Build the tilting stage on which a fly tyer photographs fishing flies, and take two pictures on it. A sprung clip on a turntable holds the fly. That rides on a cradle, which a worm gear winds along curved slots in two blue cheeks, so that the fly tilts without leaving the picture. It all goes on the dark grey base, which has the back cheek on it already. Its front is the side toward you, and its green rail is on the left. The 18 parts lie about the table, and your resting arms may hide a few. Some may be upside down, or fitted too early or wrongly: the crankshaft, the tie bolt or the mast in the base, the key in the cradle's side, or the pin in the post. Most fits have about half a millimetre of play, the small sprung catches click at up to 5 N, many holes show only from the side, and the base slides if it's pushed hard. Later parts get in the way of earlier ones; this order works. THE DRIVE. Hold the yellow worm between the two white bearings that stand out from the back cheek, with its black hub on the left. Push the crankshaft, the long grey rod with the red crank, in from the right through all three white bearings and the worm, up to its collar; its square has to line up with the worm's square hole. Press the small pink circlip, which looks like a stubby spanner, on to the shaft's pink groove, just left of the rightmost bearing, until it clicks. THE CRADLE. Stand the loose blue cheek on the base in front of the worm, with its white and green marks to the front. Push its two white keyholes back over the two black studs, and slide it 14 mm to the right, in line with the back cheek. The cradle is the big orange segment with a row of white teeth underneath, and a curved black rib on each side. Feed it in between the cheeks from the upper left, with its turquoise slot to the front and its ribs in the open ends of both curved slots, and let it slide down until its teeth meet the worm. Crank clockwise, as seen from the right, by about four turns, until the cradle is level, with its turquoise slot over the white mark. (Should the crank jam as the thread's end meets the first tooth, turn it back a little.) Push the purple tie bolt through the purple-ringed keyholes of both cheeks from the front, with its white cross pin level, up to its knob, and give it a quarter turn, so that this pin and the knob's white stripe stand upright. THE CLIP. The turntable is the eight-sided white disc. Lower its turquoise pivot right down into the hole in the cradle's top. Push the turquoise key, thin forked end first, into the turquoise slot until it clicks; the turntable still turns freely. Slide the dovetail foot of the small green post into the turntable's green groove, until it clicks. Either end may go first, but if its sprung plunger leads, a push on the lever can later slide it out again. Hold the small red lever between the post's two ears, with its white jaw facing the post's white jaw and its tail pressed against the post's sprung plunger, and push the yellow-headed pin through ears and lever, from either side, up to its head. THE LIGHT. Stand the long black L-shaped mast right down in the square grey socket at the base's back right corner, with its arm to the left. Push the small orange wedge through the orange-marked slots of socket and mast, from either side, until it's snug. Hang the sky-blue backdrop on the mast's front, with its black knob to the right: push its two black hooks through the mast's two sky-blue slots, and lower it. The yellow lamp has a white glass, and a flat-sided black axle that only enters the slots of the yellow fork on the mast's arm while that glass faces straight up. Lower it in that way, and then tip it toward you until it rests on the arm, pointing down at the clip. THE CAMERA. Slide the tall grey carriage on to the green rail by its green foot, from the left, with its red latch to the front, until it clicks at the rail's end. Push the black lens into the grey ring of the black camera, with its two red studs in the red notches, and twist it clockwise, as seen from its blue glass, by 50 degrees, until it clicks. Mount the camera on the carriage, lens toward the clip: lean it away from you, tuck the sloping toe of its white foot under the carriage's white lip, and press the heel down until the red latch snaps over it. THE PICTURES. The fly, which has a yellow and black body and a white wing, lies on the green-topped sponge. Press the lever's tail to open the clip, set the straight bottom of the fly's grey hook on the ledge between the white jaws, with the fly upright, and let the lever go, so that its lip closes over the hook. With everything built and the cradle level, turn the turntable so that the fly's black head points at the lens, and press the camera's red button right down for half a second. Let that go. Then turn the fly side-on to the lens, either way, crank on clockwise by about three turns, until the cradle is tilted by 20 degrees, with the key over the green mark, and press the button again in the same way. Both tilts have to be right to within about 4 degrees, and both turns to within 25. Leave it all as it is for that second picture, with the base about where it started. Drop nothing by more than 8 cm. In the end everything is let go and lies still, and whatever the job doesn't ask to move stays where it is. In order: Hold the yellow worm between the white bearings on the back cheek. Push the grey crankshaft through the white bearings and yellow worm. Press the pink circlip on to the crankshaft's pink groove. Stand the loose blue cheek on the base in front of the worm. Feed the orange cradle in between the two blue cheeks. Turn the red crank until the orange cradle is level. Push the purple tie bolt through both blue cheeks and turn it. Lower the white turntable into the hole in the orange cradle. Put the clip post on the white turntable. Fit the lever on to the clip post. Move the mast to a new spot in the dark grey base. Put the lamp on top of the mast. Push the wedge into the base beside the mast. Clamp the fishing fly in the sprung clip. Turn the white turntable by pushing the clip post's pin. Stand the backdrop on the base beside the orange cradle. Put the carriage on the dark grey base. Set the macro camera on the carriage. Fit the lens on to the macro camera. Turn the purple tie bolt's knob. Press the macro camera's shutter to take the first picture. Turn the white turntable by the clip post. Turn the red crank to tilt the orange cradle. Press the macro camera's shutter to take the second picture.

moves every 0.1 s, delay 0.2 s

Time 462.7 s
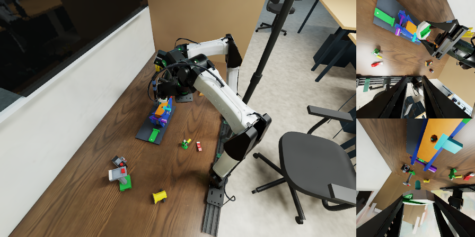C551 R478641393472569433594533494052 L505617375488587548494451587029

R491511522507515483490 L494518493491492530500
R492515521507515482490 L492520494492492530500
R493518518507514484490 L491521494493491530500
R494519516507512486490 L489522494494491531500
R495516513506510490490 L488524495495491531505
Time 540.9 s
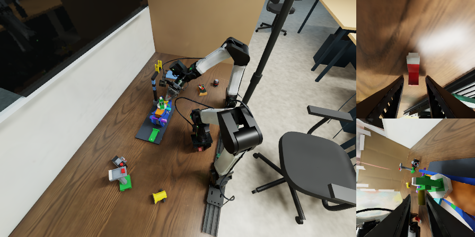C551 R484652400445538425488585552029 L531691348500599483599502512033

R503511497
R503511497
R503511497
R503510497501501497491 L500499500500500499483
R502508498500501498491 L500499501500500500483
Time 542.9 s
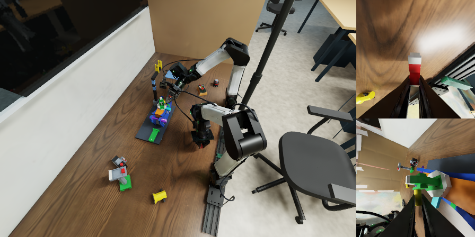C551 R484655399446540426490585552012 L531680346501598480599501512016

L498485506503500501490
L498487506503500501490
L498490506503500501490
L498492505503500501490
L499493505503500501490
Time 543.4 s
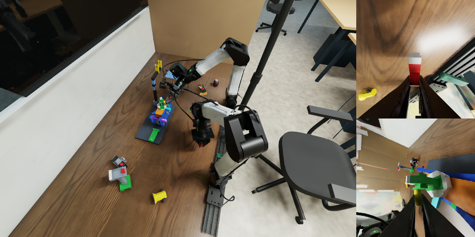C551 R484655399446539426490585552012 L531677347501598481599501512016

L499493505503500501490
L499493505503500501490
L499494504
L499496502
hold
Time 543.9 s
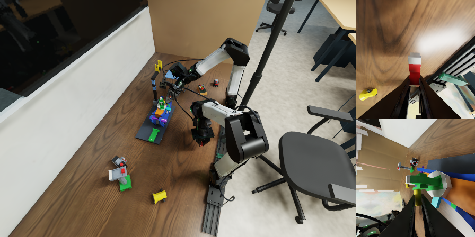C551 R484655399446539425490585552012 L530676348500599483599502512016

hold
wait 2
R501500501 L494495509504498500490
R502500501 L489490518508496501490
R503500501 L483485527513495502490
R504500501 L481483532515494503490
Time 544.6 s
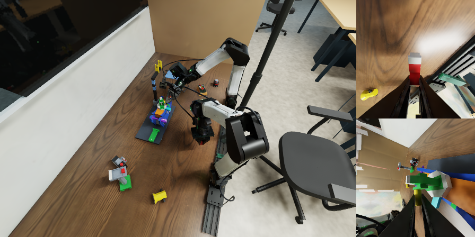C551 R484655399446539425490585552012 L529674350500599487599502514016

R504500501 L483485528514495503490
R505500501 L482484528515494503490
R506500501 L480482529516493503490
R506500501 L483485525514494503490
R508500501 L482484525515493503490
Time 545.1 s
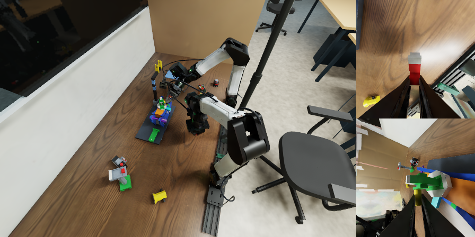C551 R485655399447539425490585552012 L521667361496600506598503522016

R509500502 L479484526517492503490
R509500502 L482486521514493503490
R511501502 L480485521515493503490
R513501502 L475485524518493504490
R516501503 L469485526521491505490
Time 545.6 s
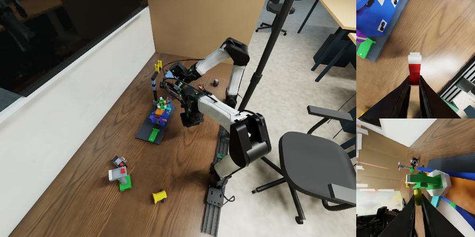C551 R485655400447539425490585552012 L514661370489596526596503530016

R517501503 L469486523521492505490
R517501503 L470493517520492505490
R516500503 L471501512518493504490
R517501502 L472508509517493504490
R517501503 L472510507517494504490
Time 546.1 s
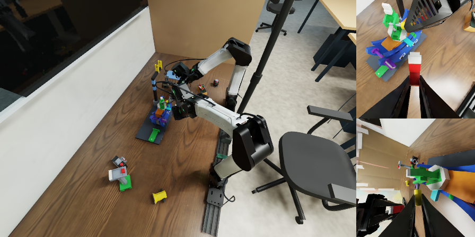C551 R489655400447539425490585552012 L499653382473579555591503541016

R516501503 L475514504516494504490
R515501502 L478517502514495503490
R513500502 L485520501510496500490
R510496502 L489524501507497499490
R507494501501500503490 L491527501505498499490
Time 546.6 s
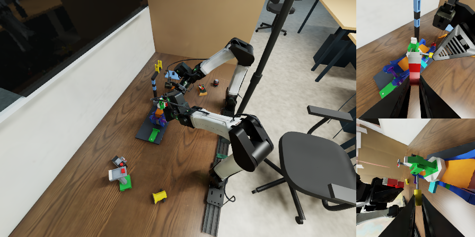C551 R493656401448540425492585551012 L486651386459557572588502548016

R506495501 L493528500503498498490
R506496501 L494527499502498498490
R506495501 L496524499501498497490
R504496500 L498524500501498497490
R502498500 L499523501501498498490
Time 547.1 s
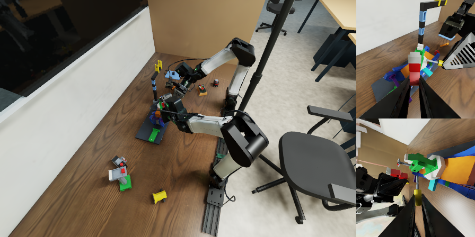C551 R494655401447540425491585552012 L482653389455547576587501550016

L499524502501498498490
L500524502500498498490
L501523500499498497490
L502522497497498496490
L502521496497499496490
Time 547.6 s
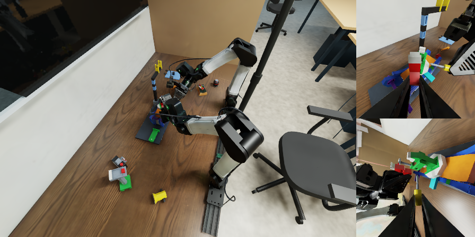C551 R495655401447540425490585552012 L481654390454542578586500551016

L503520497497499497490
L503520497497499497490
L502516497497499497490
L501508498
L500503500
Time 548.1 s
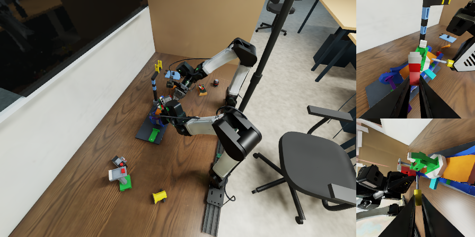C551 R494655401447540425490585552012 L481658390454545577586499551016

L500502500
hold
hold
hold
L501500504
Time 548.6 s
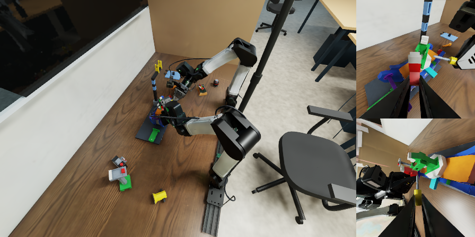C551 R494655401447540425490585552012 L481659390454546576585499552016

L500499508500501501490
L500499508
L498495510
L496491511
L495489513502501502490
L494486513502501503490
L494486513502501503490
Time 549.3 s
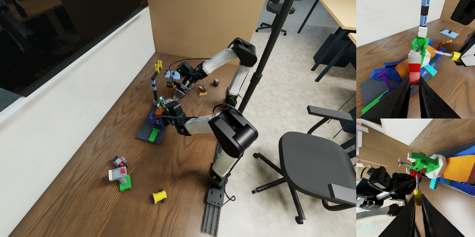C551 R494655401447540425490585552012 L482662391456548575586499551016

L495487513502501503490
L495488512502501502490
L496488510502501502490
L496487508502501502490
L497488507502501502490
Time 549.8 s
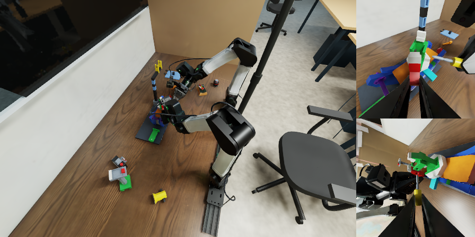C551 R494655401447540425490585552012 L481662393456548576586499551016

L497488507502501502490
L497488507502500502490
L498491506
L499495503
L499498501
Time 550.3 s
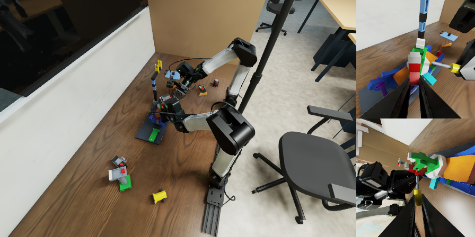C551 R494655401447540425490585552012 L481659395455546577586500551016

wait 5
L499500500
hold
L499500499
L499500499
L498499499
L498499499
L497499499
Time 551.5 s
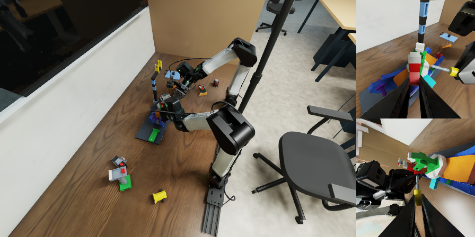C551 R494655401447540425490585552012 L480659395455546577586500551016

L497499499
L497499499501500501490
L497500499
L498500500
hold
hold
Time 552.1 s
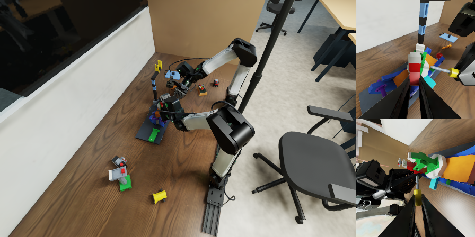C551 R494655401447540425490585552012 L480659396455546577586500551016

L499499500
L500500500
L501501500
L501502501
L501502501
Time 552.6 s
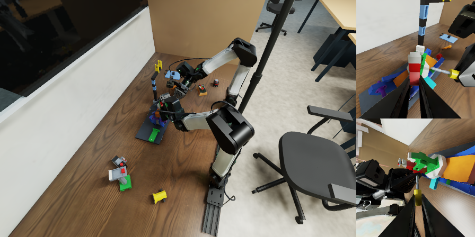C551 R494655401447540425490585552012 L480658396454545577586500551016

L501502501
L501501502
L500500502
L500499503
L499498503
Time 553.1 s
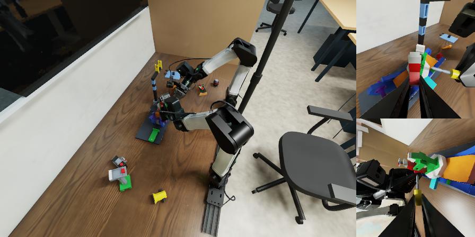C551 R494655401447540425490585552012 L480659396455545577586500551016

L499497503
L499497503
L500497503
L500497502
L500497502
L500497502
L500497502
hold
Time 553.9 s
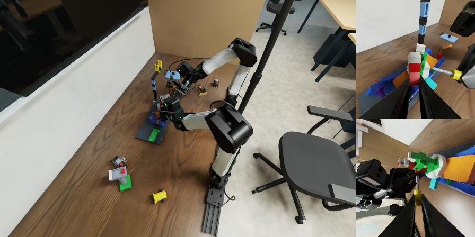C551 R494655401447540425490585552012 L479659397455545577586500551016

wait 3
L501500500
L502500500
L503501500
L503501500
L503501499500502500490
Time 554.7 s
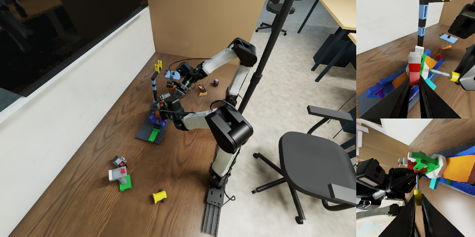C551 R494655401447540425490585552012 L480658397454545577586501551016

L502501499
L502501499500504500490
L501501498500505500490
L501501499500508500490
L501501500500509500490
L500501500500510500490
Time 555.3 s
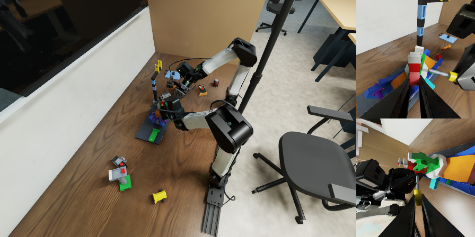C551 R494655401447540425490585552012 L480658398456544578587501549016

L501501500500511500490
L501501500500511500490
L501501500500511500490
L501501501500511500490
L501501501500511500490
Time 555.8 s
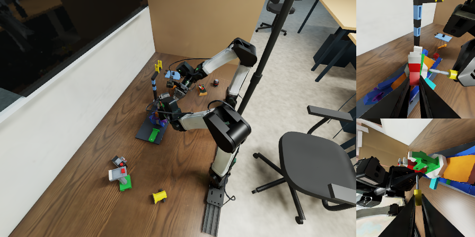C551 R494655401447540425490585552012 L479658398463544582591501541016

L501501501500511500490
L501502501500511500490
L501502501500511500490
L501501501500511500490
L501501501500511500490
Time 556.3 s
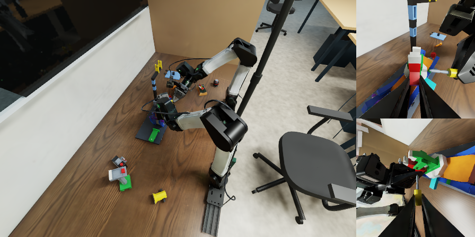C551 R494655401447540425490585552012 L479658399472544585595501531016

L501501500500510500490
L502501499501508500490
L502501498501506500490
L502501498501504500490
L501501498500504499490
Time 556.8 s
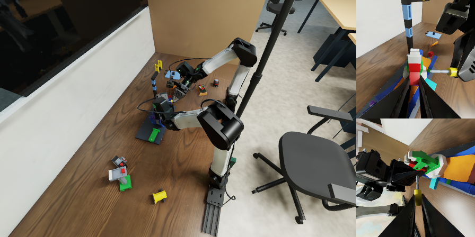C551 R494655401447540425490585552012 L478659399478545587597501524016

L501501498500503499490
hold
hold
hold
hold
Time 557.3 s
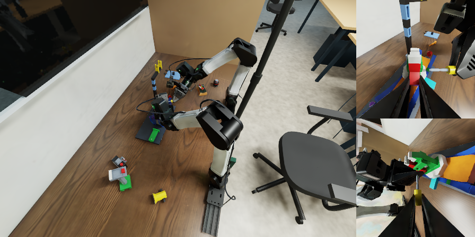C551 R494655401447540425490585552012 L478659399481544588598500521016

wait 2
R500500501 L500500501
R499500501 L500500501499498501490
R498500501500499501490 L500500502
R498499501 L500500503499497501490
R497500502 L498500502499496502490
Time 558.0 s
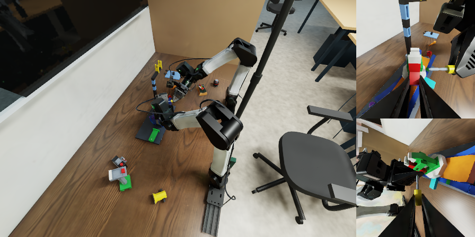C551 R494655401447540425490585552012 L478659399481545588598500521016

R496499502 L498500503498495502490
R496500502 L499500504498495502490
R495499501 L499500504498495502490
R494500502 L499499503499496502490
R493499502 L499499503499496501490
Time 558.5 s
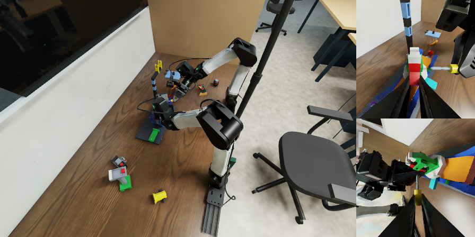C551 R494655402446539425490585552012 L478659399478546586597502524016

R494500502 L500499502500497501490
R495500501 L500498502
R496501501 L500498501
R495501501 L500498501
R496501501
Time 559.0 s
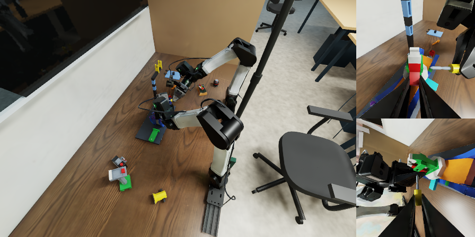C551 R494655402446539425489585552012 L478659400476546585597503526016

R497500500
hold
hold
hold
hold
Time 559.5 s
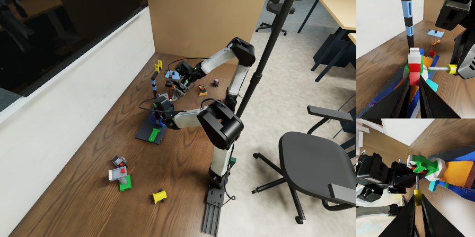C551 R493655403447539425488585552012 L478659400475546585596503526016

hold
R499500500
R499499500499500499490 L500499499500501499490
R499499500
R499499499498500498490 L499498500500501498490
R498499499497501498490 L499498500
R498499499497501497490 L499497500500502497490
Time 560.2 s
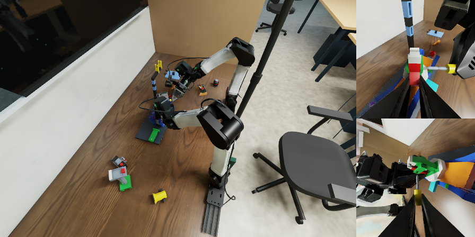C551 R493654402447539425489585552012 L478659400475546585596503526016

R498499499497501497490 L500497500500503497490
R498499499497501497490 L501497501500503497490
R499499499497501497490 L501496502500503497490
R499499499498501498490 L501496502500503497490
L500497502501503498490
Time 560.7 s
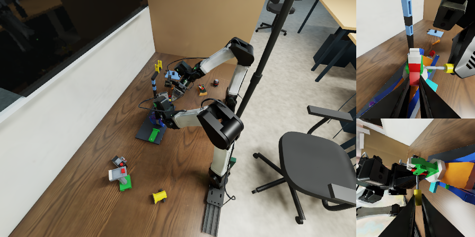C551 R492654402448538424491586550012 L478659400476548585597502526016

L500497502
L499498501
hold
hold
hold
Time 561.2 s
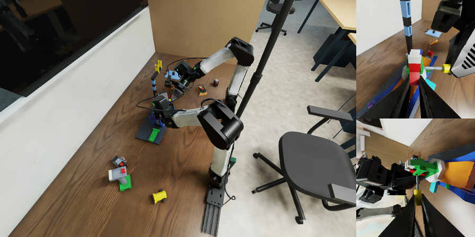C551 R492654403447538424493587549012 L478658400479547586597499524016

L499502501
L500503500
L500503500
L500503500
L500503500
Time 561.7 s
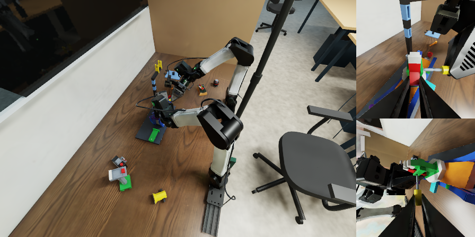C551 R492654403447538424493587549012 L478658401480547586597500523016

L500503499
L500504499
L500505499
L500505498
L500504498
L500504498
L500504498
L500504498
L500504498
L500504498
L501504498
L501504498
L501504498
L501504498
L501504498
L501503499
L501503499
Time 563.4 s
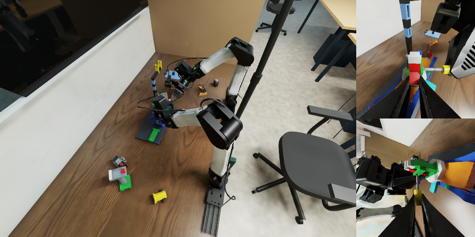C551 R492654403447538424493587549012 L478658401480547586597500523016

L501503499
L501503499
L500503499
L500502499
L500502499
L500502499
L501502499
L500502499
L500502499
L501502499
L501502498500499500490
L501502498
L501502498501499500490
L501502497
L501502497
L501502498
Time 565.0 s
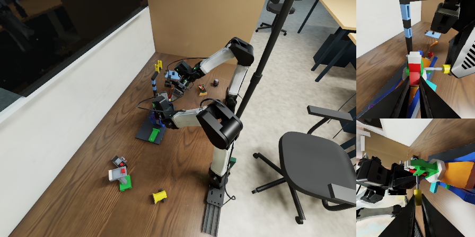C551 R492654403447538424493587549012 L478658400479545587597501523016

L501501499
hold
L500497501
L500497501
L500497501
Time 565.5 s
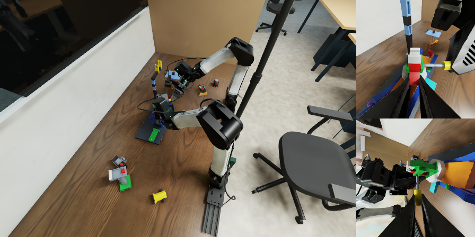C551 R492654403447538424492587549012 L478660400479546586597500524016

L500497501
L500497501
L500497501
L500497501
L500497501
L500498501
L500498501
L500498501
L500498501
R500501500500499501490 L500498500
R501501499 L499498500
L500498501
R502501499501498501490 L500498501
R502502499
R502501498
R501501498 L500498501
R501501498500498501490
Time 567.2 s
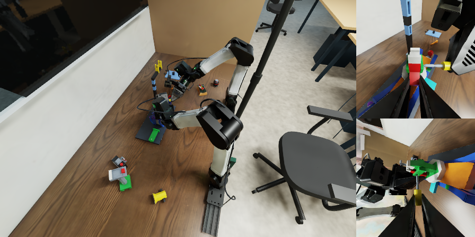C551 R492654403447538424491586550012 L478660400479546586597500524016

R501501499
R501500498
R502499498
R501500498500498501490
R501500498
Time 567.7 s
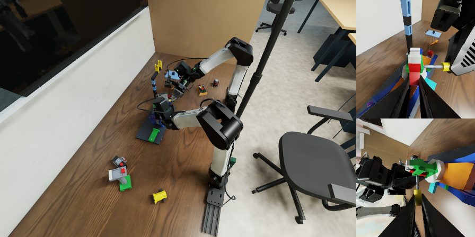C551 R492655402448538424490586550012 L478660400479546586597500524016

hold
hold
hold
hold
hold
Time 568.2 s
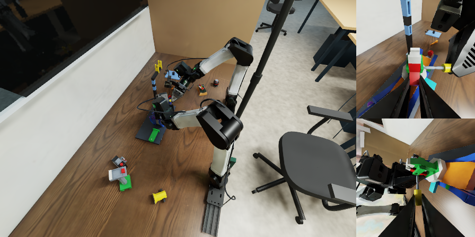C551 R492655402449538423489586550012 L478660400479546586597500524016

R499500499
R498499499
R498499499
R497499499
R498500499
R498500499
R498500499
R497500499
R497500499
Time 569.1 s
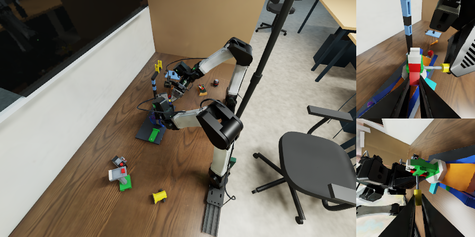C551 R492655402449538423488586550012 L478660400479546586597500524016

R497500499
R497499499
R496500499
R496500499
R496500499
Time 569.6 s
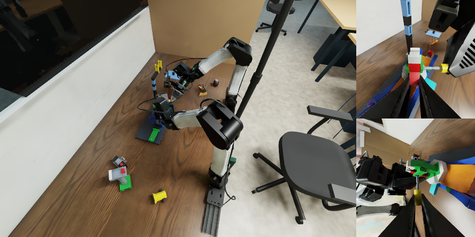C551 R491655402449538423488586550012 L478660400479546586597500524016

R496500499
R496500499
R496500498
R496500499
R496499499
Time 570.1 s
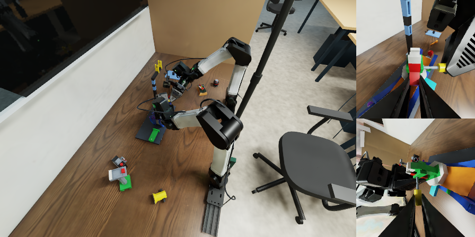C551 R490655402449538423488586550012 L478659400479546586597500524016

R496500499
R497500499
R497500499
R497499499
R497499499
R498500499
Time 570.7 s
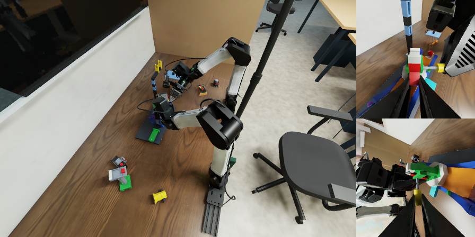C551 R490655402449537422488586549012 L478659400479546586597500524016

R498500500
hold
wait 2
R499500500500501500490
R498500499
R499499499499501499490
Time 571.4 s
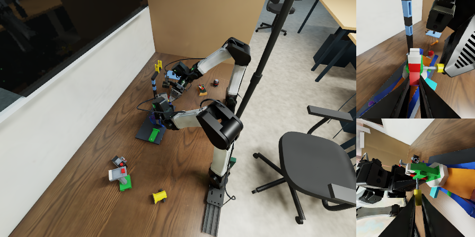C551 R489655401449538423489586550012 L478659399478546586597500525016

R500500499
R500500499499501498490
hold
R500499499
R500499499
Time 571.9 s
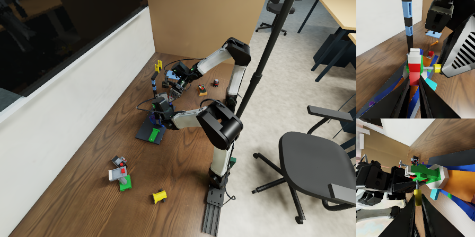C551 R488655401448538424490586550012 L478659399478546586597500525016

R499499499
R499500499
R498500499
hold
R498500499
